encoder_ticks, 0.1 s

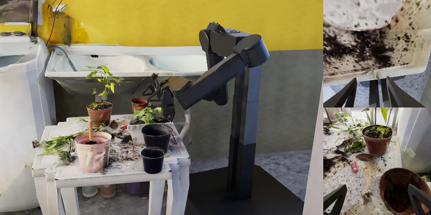R joints 13 6 -3 -122 -6 -2 41, 377 -239 130, 93 -2 -38, -2 -100 1, 99. L joints 59 4 -100 91 91 80 -64, 293 -93 32, -10 3 -99, -31 -95 1, 48. Camera 978 1692 805, -32 -88 -34, -94 34 0
2197,2117,2013,662,1984,2028,2516,99,2716,2099,915,3086,3079,2958,1324,48

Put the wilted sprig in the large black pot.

2196,2114,2015,660,1988,2027,2519,99,2716,2098,914,3085,3076,2960,1324,50
